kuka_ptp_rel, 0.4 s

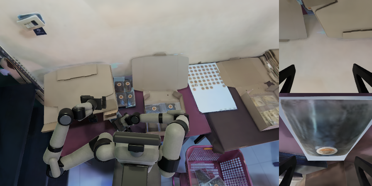R joints -41 17 -88 -105 -101 -27 -52, 291 160 49, 38 38 -84, -68 74 3, 89. L joints 52 72 127 -141 6 -66 -67, 281 252 415, 79 -3 -61, 0 100 -4, 89. Camera -181 -17 1263, 51 3 -86, 7 -100 1

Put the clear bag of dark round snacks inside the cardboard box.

R: PTP_REL {A1 0.92, A2 -1.22, A3 -0.13, A4 1.02, A5 -0.46, A6 0.03, A7 -0.43}
R: GRIP(89.6)
L: GRIP(89.7)
